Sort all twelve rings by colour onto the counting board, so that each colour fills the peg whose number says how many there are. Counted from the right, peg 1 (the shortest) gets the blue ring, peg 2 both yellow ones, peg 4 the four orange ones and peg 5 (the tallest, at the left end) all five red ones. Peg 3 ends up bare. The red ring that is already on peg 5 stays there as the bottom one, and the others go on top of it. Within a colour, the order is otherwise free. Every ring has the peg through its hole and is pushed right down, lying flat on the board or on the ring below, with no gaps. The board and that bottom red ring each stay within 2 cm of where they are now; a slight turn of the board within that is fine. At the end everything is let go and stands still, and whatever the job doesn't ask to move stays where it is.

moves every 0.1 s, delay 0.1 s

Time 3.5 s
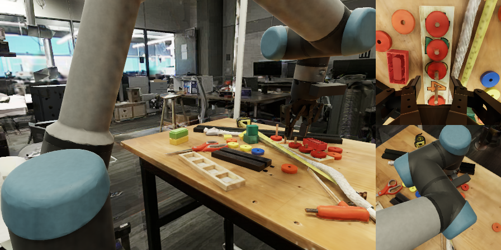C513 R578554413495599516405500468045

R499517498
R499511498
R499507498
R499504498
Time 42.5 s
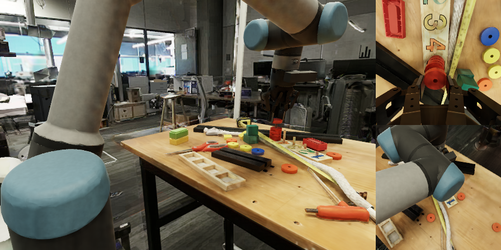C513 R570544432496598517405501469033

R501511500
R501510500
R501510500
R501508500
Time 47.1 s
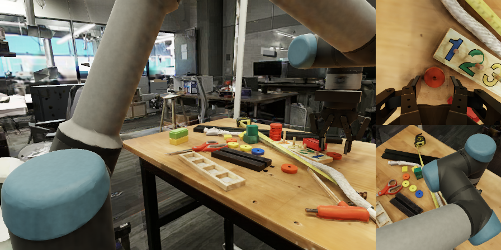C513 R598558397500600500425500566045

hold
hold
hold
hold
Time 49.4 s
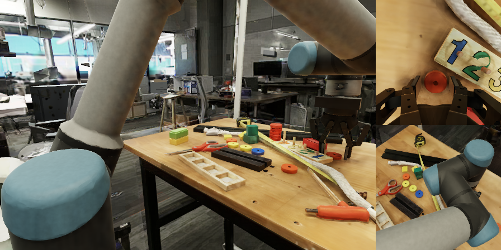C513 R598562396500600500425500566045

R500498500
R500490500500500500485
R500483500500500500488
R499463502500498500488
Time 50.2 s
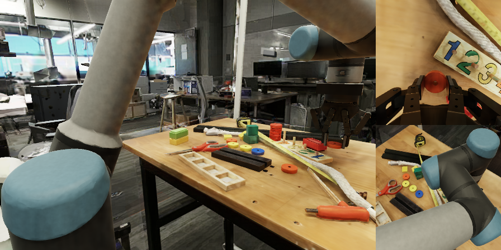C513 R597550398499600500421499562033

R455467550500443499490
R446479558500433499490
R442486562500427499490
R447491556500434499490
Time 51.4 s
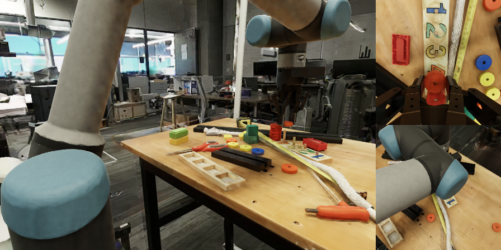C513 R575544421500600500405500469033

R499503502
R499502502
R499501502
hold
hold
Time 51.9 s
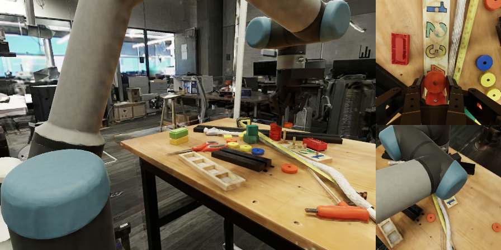C513 R574545422500600500405500468033

hold
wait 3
R500504497
R500508495
R499511497
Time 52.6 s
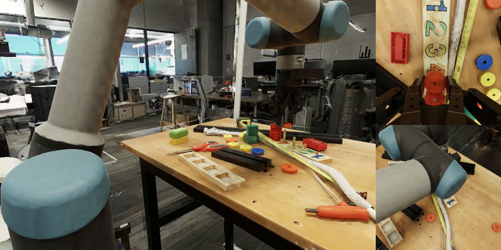C513 R574545422500600500405500468033

R499512499
R500511500
R500509500
R500508500
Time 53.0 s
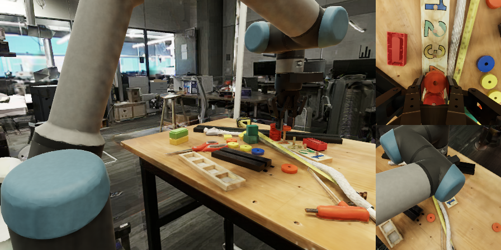C513 R574548422500600500405500468033

R501507500
R501506500
R501506500
R501505500
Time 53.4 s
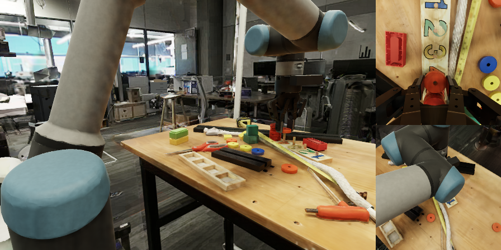C513 R574550422500600500405500468033

R500503500
hold
hold
hold
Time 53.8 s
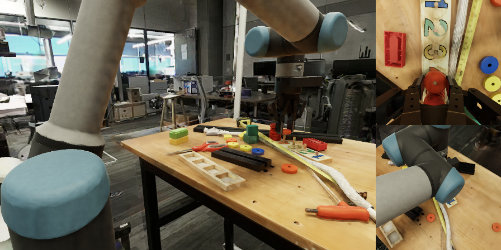C513 R574551422500600500405500468033

hold
R501510500
R501521500
R501526500
R501527500
R501521500
R500513500
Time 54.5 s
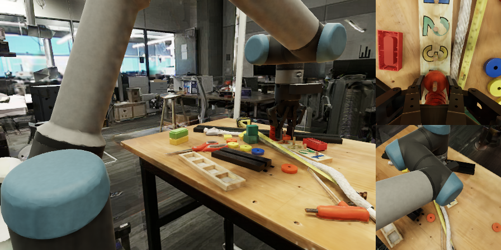C513 R574557422500600500405500468033

R500507500500500500514
R500503500500500500512
R500501500500500500512
R500500500500500500512
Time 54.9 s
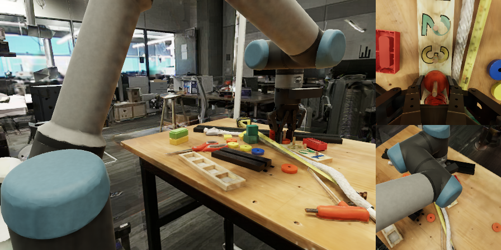C513 R574558422500600500405500468036

R500491500500500500509
R500482500
R500463500
R501446500
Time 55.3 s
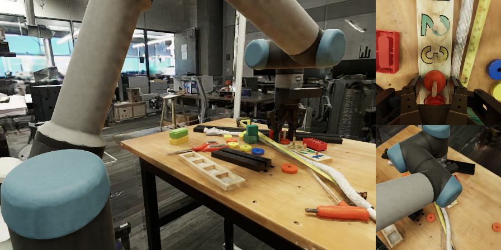C513 R574557422499600500405499468045

R501447500
R501454500
R498467492501496499500
R496478484501492499500
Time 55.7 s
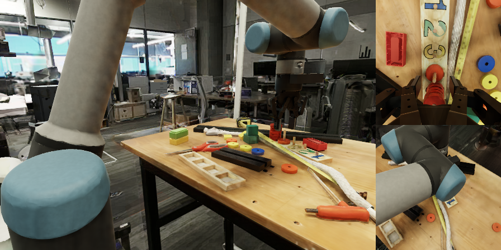C513 R574546422499600499405499468045

R488485462501480499500
R481490442501469499500
R474493422501458499500
R469495407500450499500
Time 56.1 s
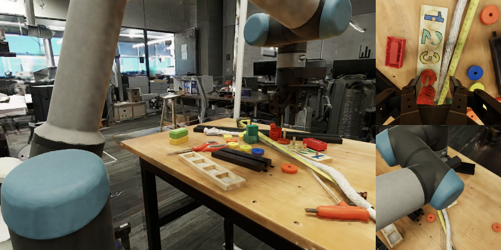C513 R571544412499600500413499451045

R467496402500447499500
R466497402500447499500
R471504418500455499500
R477512434500464499500
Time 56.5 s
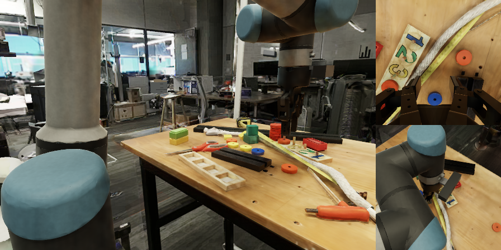C513 R563543389500600500441500419045

R485529456500476499500
R491543473500486500500
R496544485500493500500
R498541492500497500500
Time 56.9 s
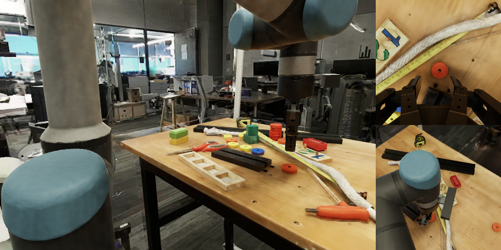C513 R559551379500600500458500409045

R499529496
R500518498
R500509498
R501504499
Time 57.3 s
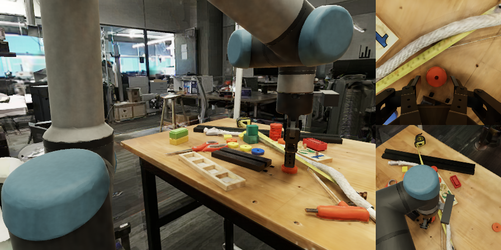C513 R559558378500600500459500409045

R501501499
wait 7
R500504500
R500509499
R500511499
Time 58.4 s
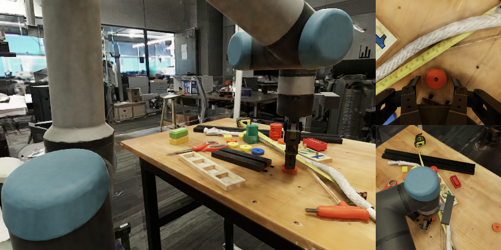C513 R559558378500600500459500409045

R499512499
R499510499
R499507500
R499505500
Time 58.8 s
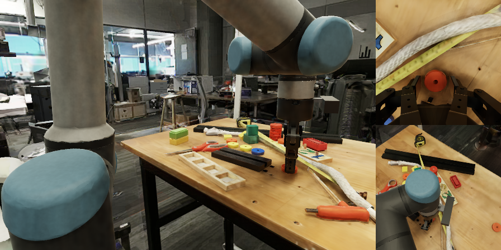C513 R559561378500600500459500409045

R499503500
R499502500
hold
hold
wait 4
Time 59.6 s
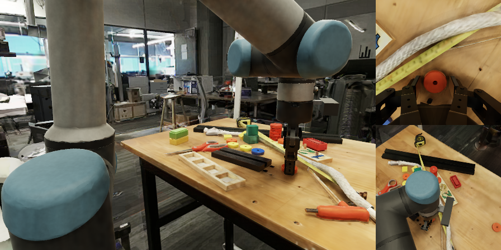C513 R559562378500600500459500409045

R500499500500500500476
R501499500500500500476
R501499500500500500476
hold
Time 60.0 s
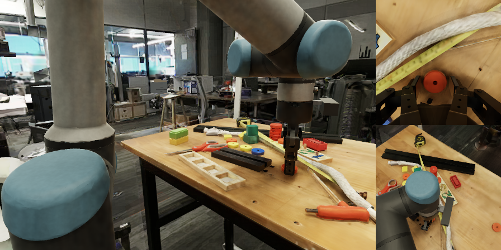C513 R559562378500600500459500409036

R500490500500500500485
R500481500500500500488
R502460503500501500488
R503441506500503499488
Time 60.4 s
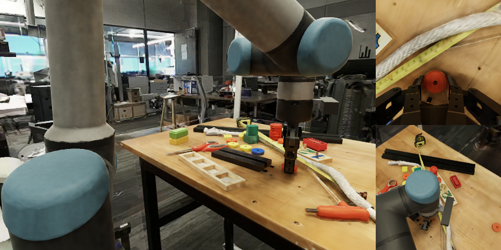C513 R558560378499600500459499409033

R509438523501512499490
R514441540501521499490
R522457563501534499490
R529471583500544499490
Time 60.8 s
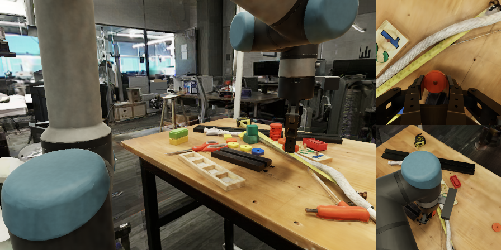C513 R561546384500600500449500414033

R533484596500551499490
R535491604500555500490
R532495596500550500490
R528498585500544500490
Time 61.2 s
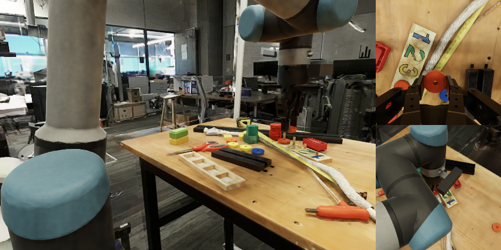C513 R569542406500600500418500443033

R520499562500532500490
R513500542500521500490
R508506525500512500490
R504511514500506500490
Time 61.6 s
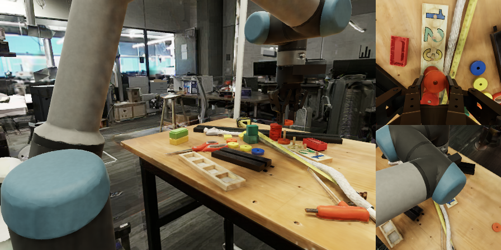C513 R574542420500600500406500466033

R502510507500503500490
R502507504
R501504502
R500502501
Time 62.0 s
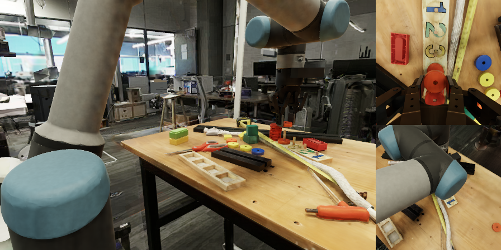C513 R574545421500600500405500468033

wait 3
R498505502
R497509503
R498511501
R499512500
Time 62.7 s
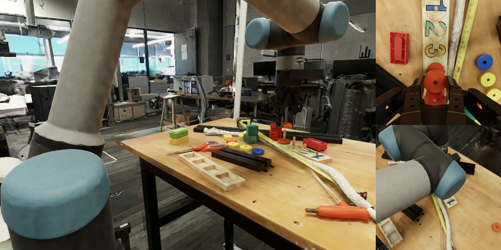C513 R574546422500600500405500468033

R500511499
R500510499
R501508499
R501507499
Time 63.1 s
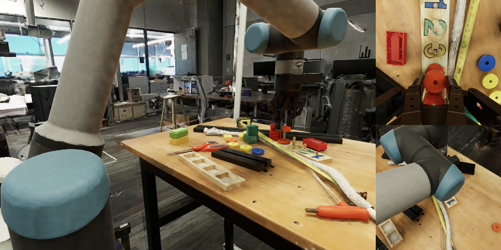C513 R574549422500600500405500468033

R501506500
R501506500
R501504499
R501503499
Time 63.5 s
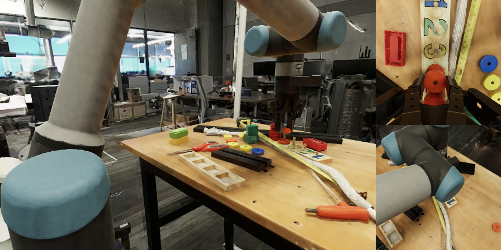C513 R574550422500600500405500468033

hold
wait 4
R501507500
R501514500
R501517500
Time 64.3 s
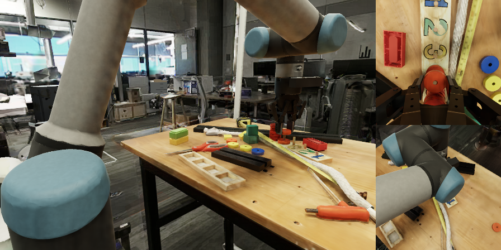C513 R574551422500600500405500468033

R500518500
R500514500
R500509500
R500505500500500500514
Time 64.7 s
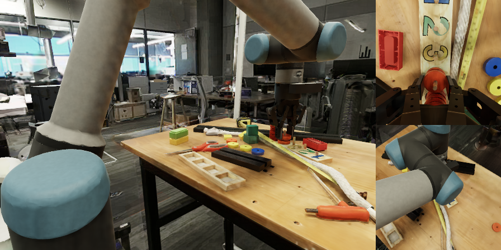C513 R574555422500600500405500468033

R500502500500500500512
R500500500500500500512
R500499500500500500512
R500491500500500500509
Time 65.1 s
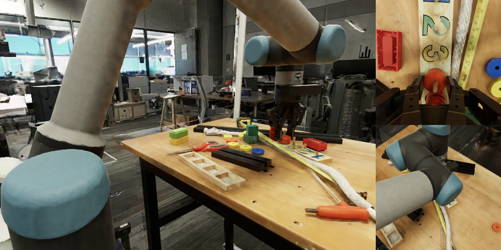C513 R574556422500600500405500468046

R500483500
R500467500
R500452501
R501454500
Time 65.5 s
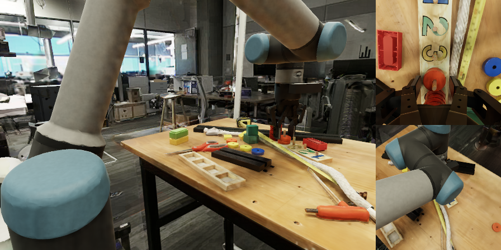C513 R574552422499600499405499468045

R502461500
R508472491
R515481483
R530487464
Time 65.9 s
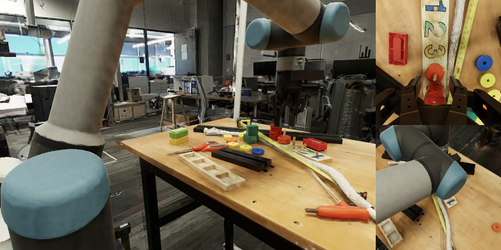C513 R575545421499600499405499468045

R542490449
R553492434
R560492424
R564493418
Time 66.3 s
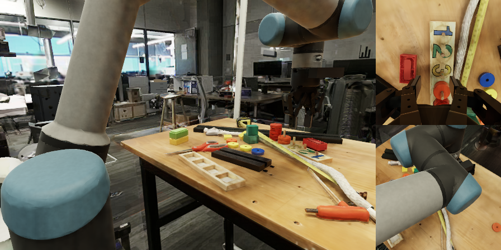C513 R585544408499600499405499468045

R567494415
R568495414
R568496413
R568496413
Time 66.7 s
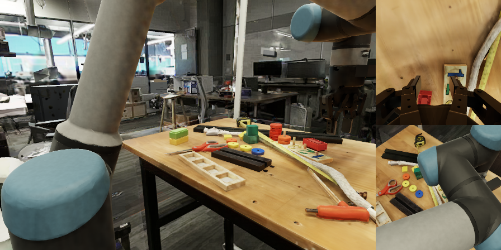C513 R601544388499600500405499468045

R569496412
R565497417
R561497422
R548506438
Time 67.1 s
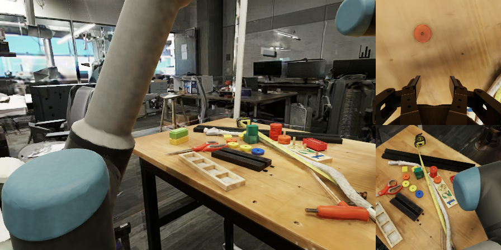C513 R617544367499600500405499468045

R537514453
R524530470
R515543483
R509542491
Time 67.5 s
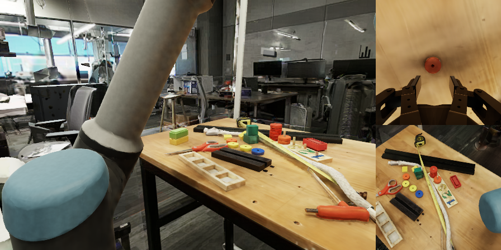C513 R625548356499600500405499468045

R504539496
R502527498
R501517499
R500509499
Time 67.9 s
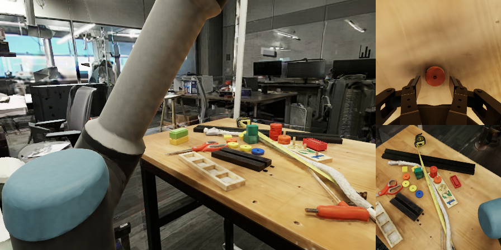C513 R626557355500600500405500468045

R500504500
hold
hold
hold
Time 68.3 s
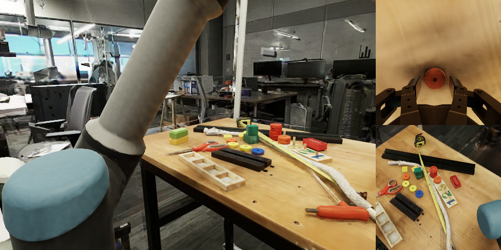C513 R626558355500600500405500468045

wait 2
R500503500
R500508501
R500510501
R500511501
R500509501
R500506501
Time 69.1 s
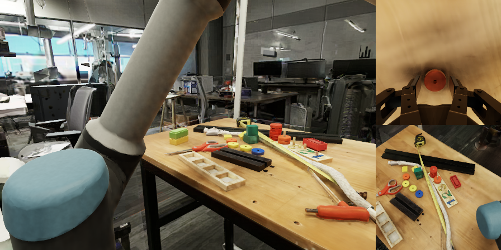C513 R626561355500600500405500468045

R500504501
R500502501
hold
hold
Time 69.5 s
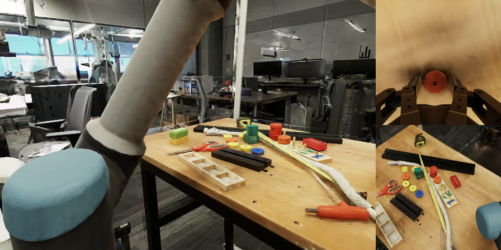C513 R626562355500600500405500468045

hold
hold
R500499500500500500476
R500499500500500500476
R500499500500500500476
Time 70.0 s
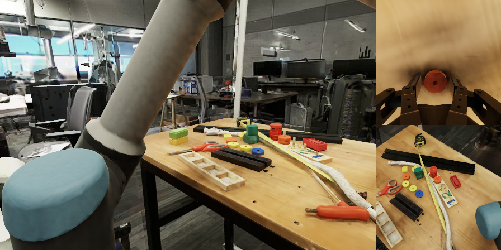C513 R626562356500600500405500468045

hold
R500490500500500500485
R500481500500500500488
R498461502500500500488
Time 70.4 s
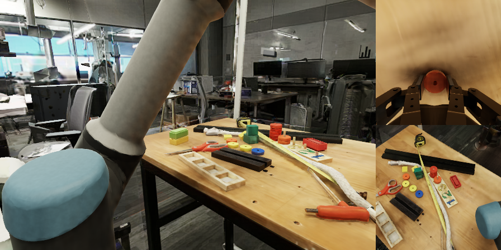C513 R626561356499600500405499468033

R497441504500500499488
R487438517
R477439530
R462455550
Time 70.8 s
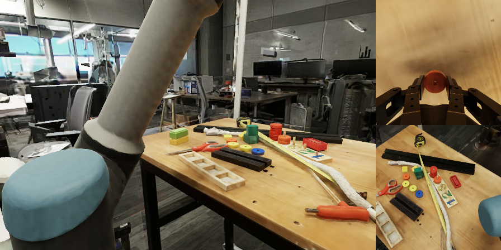C513 R624550358499600500405499468033

R450469566
R440481577
R434489584
R430493587
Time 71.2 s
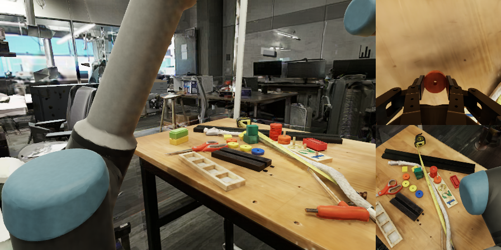C513 R612543374499600500405499468033

R429495589
R428496589
R428496590
R430497588
